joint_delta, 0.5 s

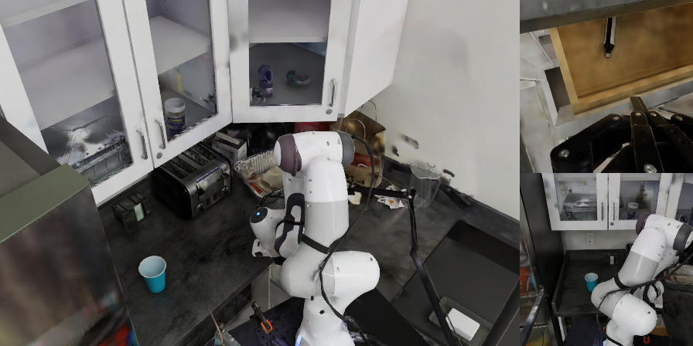R joints -27 38 6 -141 -75 154 -41, 315 -133 25, -22 -31 -93, -97 -1 23, 0. Camera -559 563 1519, 63 -40 -66, -53 -85 0

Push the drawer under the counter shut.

R496544548504550510456499
